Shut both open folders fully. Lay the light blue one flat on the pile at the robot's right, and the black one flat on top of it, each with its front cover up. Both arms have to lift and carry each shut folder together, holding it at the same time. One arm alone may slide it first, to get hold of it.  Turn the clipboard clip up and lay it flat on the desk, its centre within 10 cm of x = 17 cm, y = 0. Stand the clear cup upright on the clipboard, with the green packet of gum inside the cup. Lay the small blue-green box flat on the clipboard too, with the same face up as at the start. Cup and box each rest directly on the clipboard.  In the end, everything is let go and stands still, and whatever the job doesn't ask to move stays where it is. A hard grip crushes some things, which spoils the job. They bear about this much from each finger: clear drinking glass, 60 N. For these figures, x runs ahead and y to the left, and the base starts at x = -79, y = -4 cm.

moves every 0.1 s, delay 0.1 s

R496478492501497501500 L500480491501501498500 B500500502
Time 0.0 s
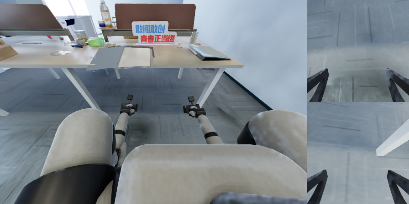C546 R585659384512565575598480502089e577605266 L445657385488566574599517500089e456605266

R489455485503492502500 L500460483503502495500
R489443482505490502500 L497448479505503494500
R492448479503491502500 L496454476504504494500
R490451477502491502494 L500456475503504494495
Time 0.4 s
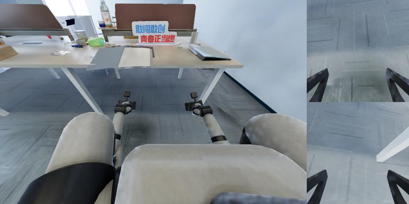C546 R583638378503561579598482510089e583605258 L445638378495562578599510499089e453607258

R487450478502491502494 L501455476503504494495
R487448481503491501494 L499450480504503494494
R484447484504490500500 L498449483504502495500
R482446488505489497495 L497447487505501495500
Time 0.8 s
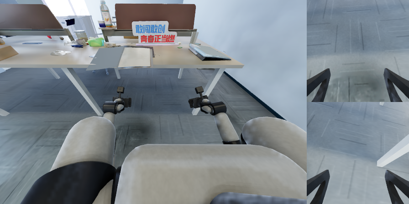C546 R579616371494557582596482520081e591602252 L443619369501558581600503497081e450607252

R481446490506489495500 L497445490505501495500
R479446494507489494493 L494444495505499496495
R479443497509490492500 L494439500507498496495
R483440500510490488493 L493437502508498497495
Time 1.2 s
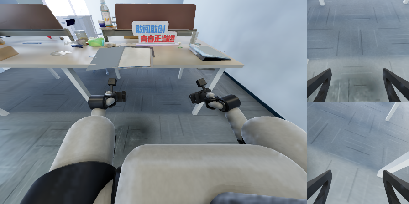C546 R571596368485550585592475531072e605587254 L439598366502554584600499499076e449605255

R483441501509489486500e551379520 L492438502507498497500e495473514
R489463498505493490500e519423509 L496461502505499498500e495469497
R489459500506494491500 L492460501504498499500e500463495
R489474496503497496500e498464500 L493475499e502464487
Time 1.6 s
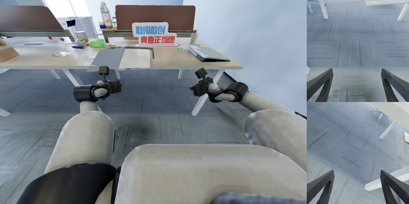C546 R566582367483544588585461536068e620558256 L437582367504547588600495498075e446601260

R487459500506494494500 L491460500503497499500e502462495
R490465499506497496500e497466500 L494470500502498499500e502463489
R487461499506495494493 L485462500504497497500e501462491
R490472497504498496493e496476499 L488473500503498498500e501463486
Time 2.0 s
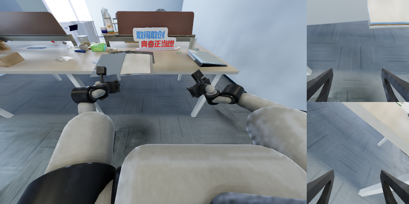C546 R565583366480540589579453539067e624555258 L437583365502544590600492501075e448603257

R487463497505496495500 L481463500504497498500e501462490
R486459499506496495500e497465503 L471462498505499494500e499460490
R485458499507496494500e497466503 L456457498508498491500e497459490
R489467500506497496500 L465468499507499492500e497468493
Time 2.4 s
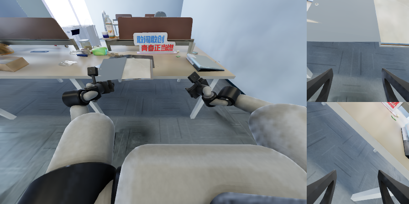C547 R558580367478536591573444540061e620551260 L422579366500537593599486505075e444601255

R492480498503498499500 L481480499504501495500e498478496
R493488498 L488487499502501496500
R494493498500499500500 L487489499503500497500
R495495498 L492492500503501497500e496492498
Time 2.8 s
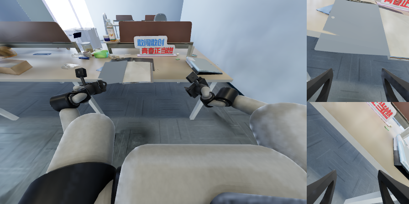C546 R557580368477532592571440538061e621554261 L414580367503531595598478505075e443601255

R496494499500499499500 L494491500
R496497498 L493494499
R496497499 L495494500502501498500
R496495499501499499500 L495493500502501498500
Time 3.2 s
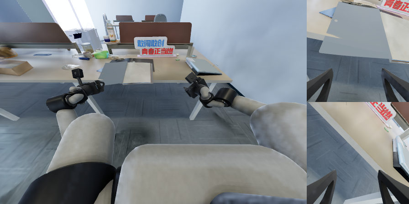C546 R557581368477532592570440538061e620555261 L411581367503530595597477504074e442601255

R496497499 L494493501
R496498499 L496493500e495499501
R497500498 L499495500e496502501
R498502498 L501496501
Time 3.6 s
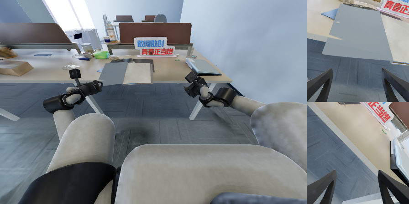C546 R556580369477530593569438537061e620555262 L409580367504529596597475503074e441601255

R498502498
R497502498
R498501498
hold
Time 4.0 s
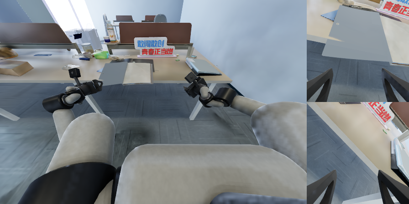C546 R556580369477531592569438538061e620555262 L409579367504529596597475503074e441600255

hold
hold
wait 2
R496502500502499498500 L498513509502500493500
R492502501503499496500 L496524518504501486500
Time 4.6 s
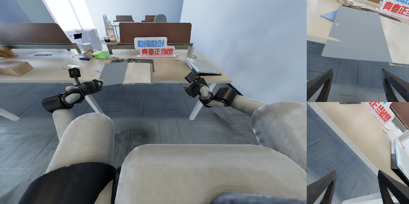C546 R556580368477531592569438538061e620555262 L409579367504528596597475503074e441600256

R492503501502499497500 L499524516504502487500
R492501502502499498500 L501523516504502487500
R492502503503499496500 L499525520505502486500
R493504502502500497500 L500524518504502488500
